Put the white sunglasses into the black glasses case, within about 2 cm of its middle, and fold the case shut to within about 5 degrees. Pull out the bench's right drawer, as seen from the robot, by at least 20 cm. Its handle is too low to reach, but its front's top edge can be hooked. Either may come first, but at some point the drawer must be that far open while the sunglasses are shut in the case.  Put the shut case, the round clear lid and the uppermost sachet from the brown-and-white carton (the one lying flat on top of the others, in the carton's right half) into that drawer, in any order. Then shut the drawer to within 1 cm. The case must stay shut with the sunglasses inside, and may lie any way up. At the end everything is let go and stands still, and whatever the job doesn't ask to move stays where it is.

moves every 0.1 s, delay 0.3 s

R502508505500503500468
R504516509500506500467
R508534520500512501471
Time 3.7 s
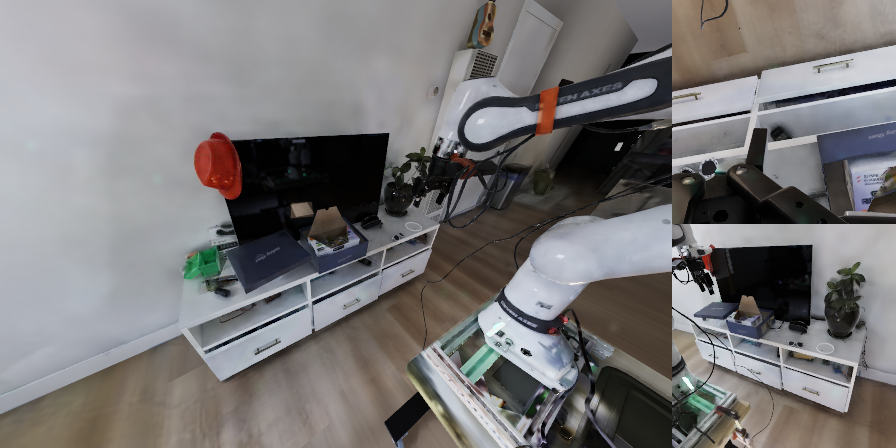C532 R582575390497600508404499473088e656495288

R512549530501516501481
R516565539501521501490
R519575544500525501500
R520581547500527501500
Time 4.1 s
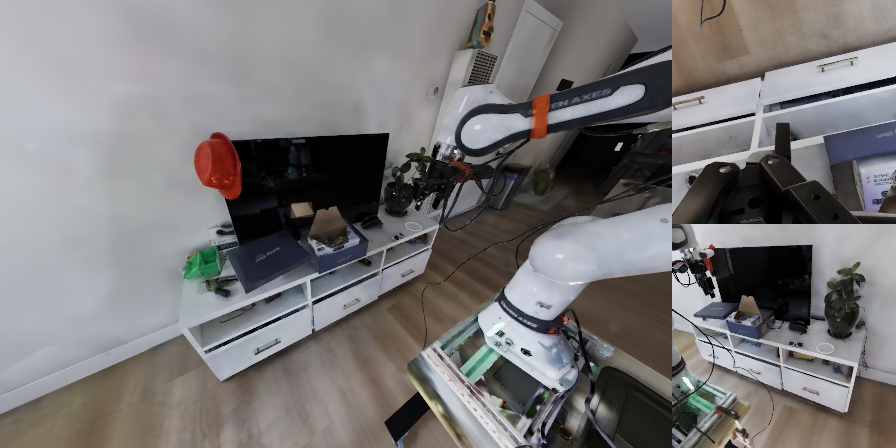C532 R584581393497600508402498481056e653493291

R519583548500527500500
R518584549500527500500
R517584549500527500500
R516585549499527501500
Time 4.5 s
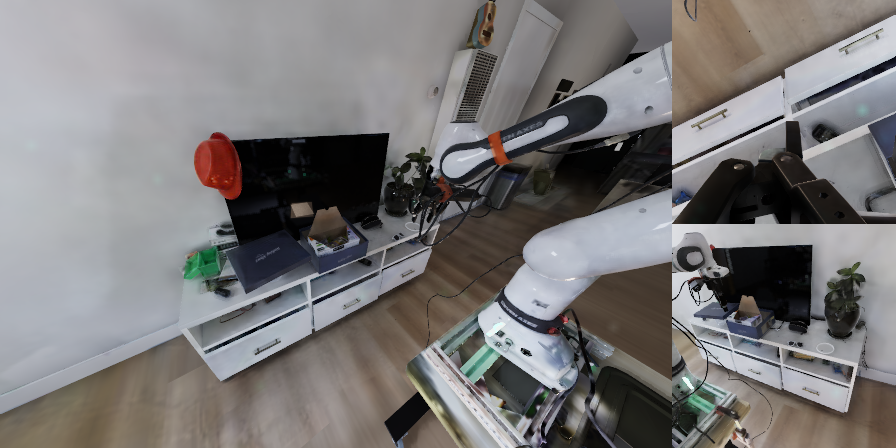C532 R590603406497599510400496507056e643487305

R514585550499527502500
R511585552499528503500
R510587553499528504500
R509588553499528504500
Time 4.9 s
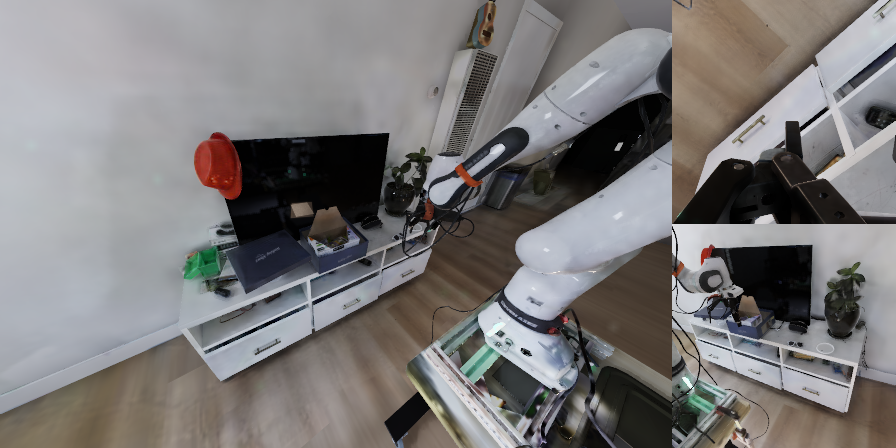C532 R598626419501599512406497534056e633485332

R512590554499528504500
R512591554499527503500
R511591554500526502500
R508592553501523502500
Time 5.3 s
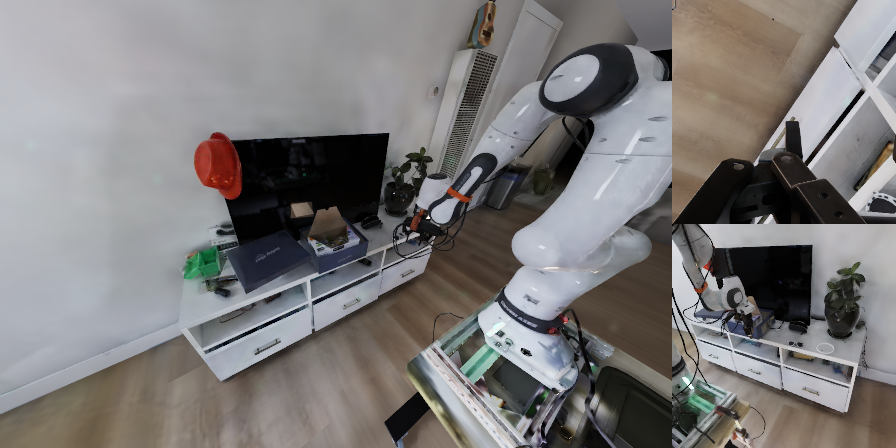C532 R604649432501599511420494560056e630494364

R506592552502521501500
R504593550503517501500
R501594550504514502500
R497595548504510502500
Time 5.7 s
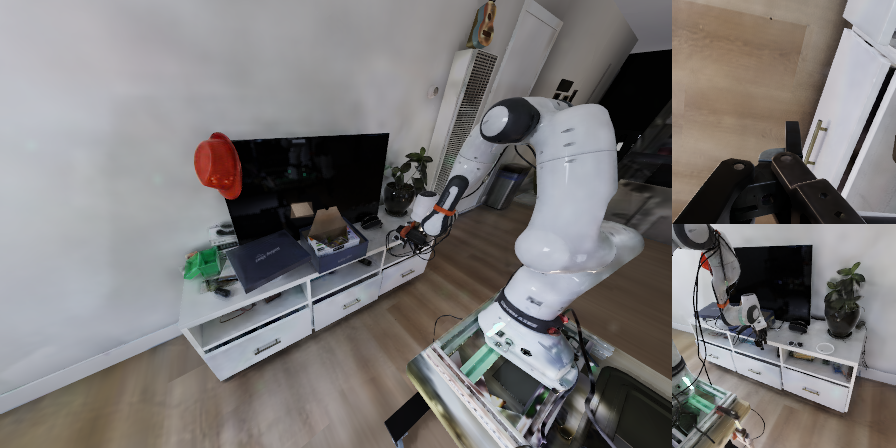C532 R608671443502600510436494576056e627510385

R495596546505508502500
R493597545505505502500
R491597544506503502500
R490590541506501502500
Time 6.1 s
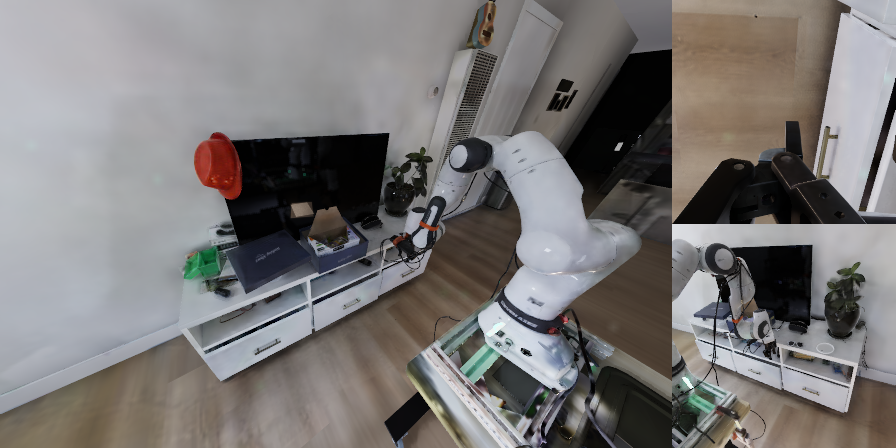C532 R609697454502599511447492584056e622535400

R489582539506500502500
R490564533505500502500
R491549528504499502500
R494529521503499502500
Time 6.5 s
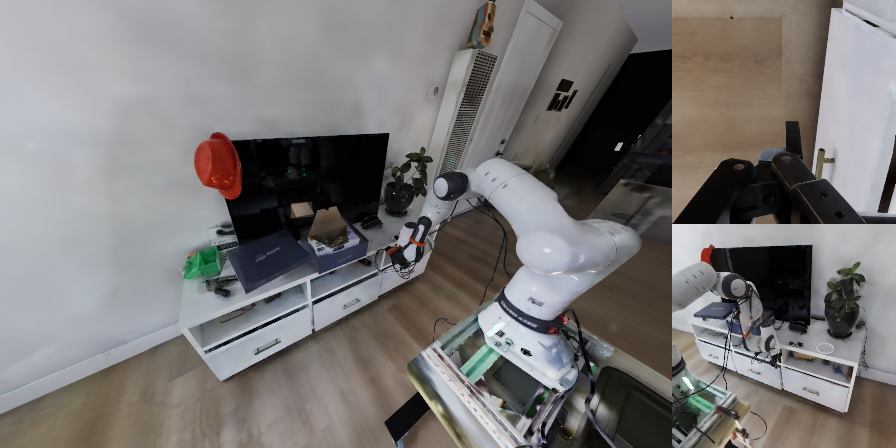C532 R607726464501599514450489586056e621563405

R497515516
R499506511
R500502508
R500501505
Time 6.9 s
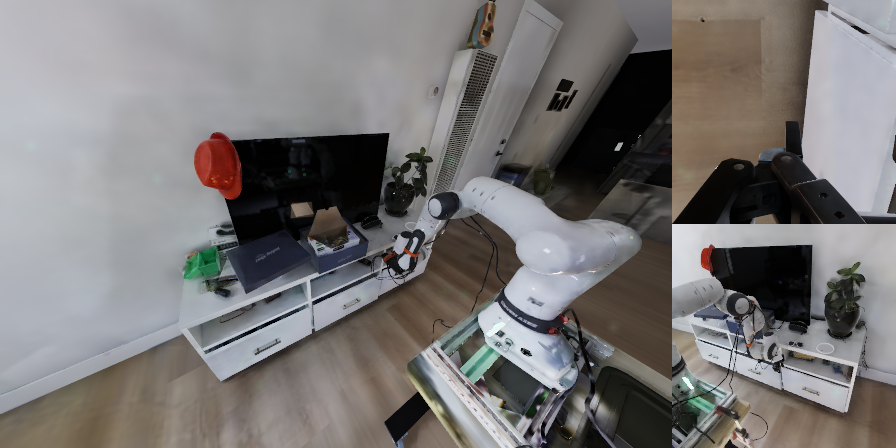C532 R605737469499598517450485585056e621578405

R500501503
R501501502
hold
hold
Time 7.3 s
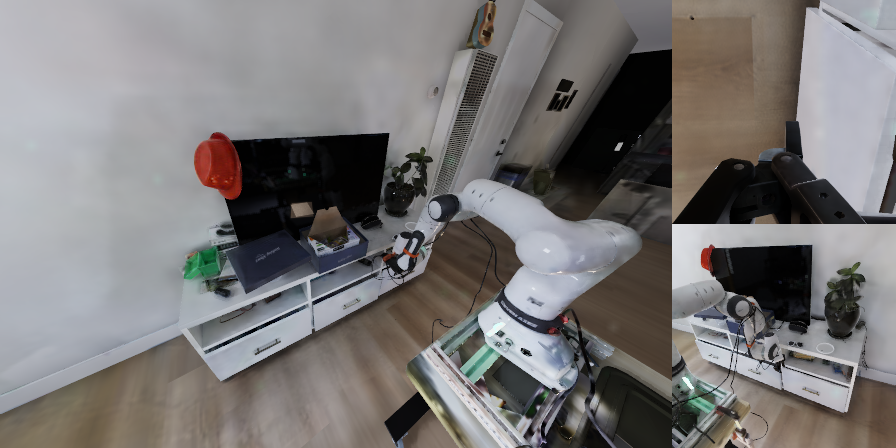C532 R605737471499598518450484585056e622580404

hold
hold
hold
hold
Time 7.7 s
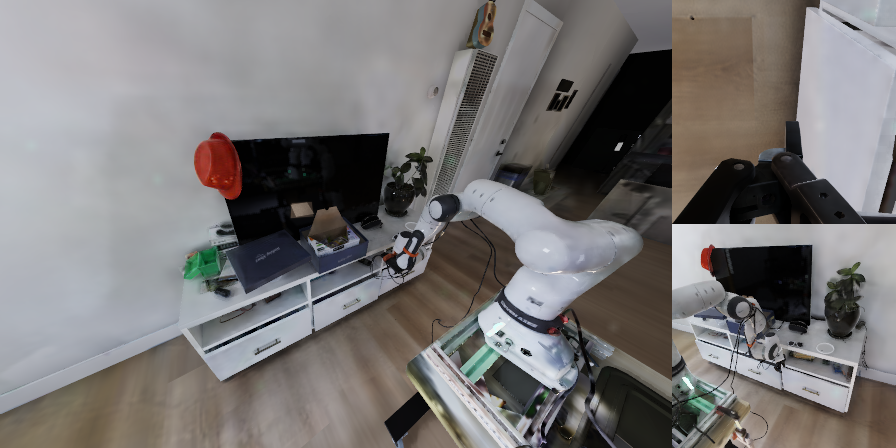C532 R605738471499598517450484585056e622581404

hold
R499502501
R499505503
R499506504
R498507505
R498508506
R498508505
R499509506
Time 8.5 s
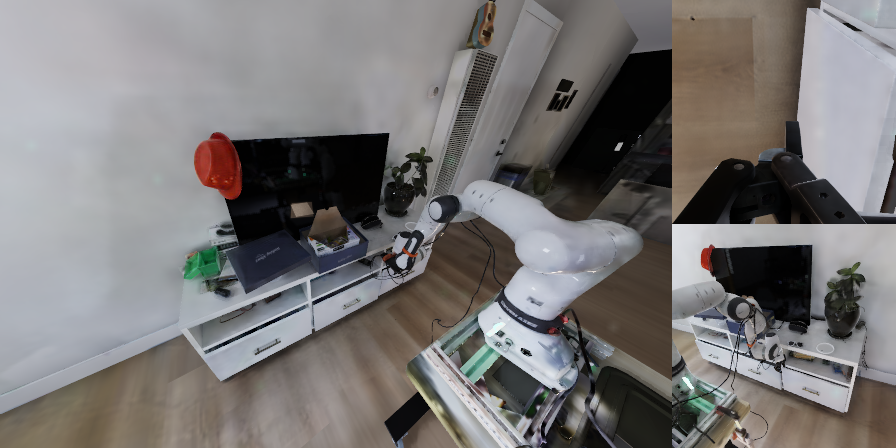C532 R605739472499599517450485585056e622582404

R499509506502500500500
R499508506
R498509507
R498509507
